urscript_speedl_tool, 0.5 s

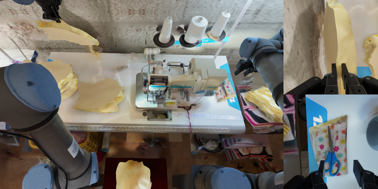R 526 714 491, -16 99 1, -99 -16 -2, 48. L -400 559 694, 2 98 17, -10 17 -98, 10. Camera 866, 1 89 45, 100 -1 0

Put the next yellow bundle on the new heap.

speedl(in_tool([0.000, 0.000, 0.000, 0.00, 0.00, 0.00]), a=5) # right
rq_move(115) # right
speedl(in_tool([-0.207, 0.035, 0.004, 0.00, 0.00, 0.00]), a=5) # left
rq_move(255) # left
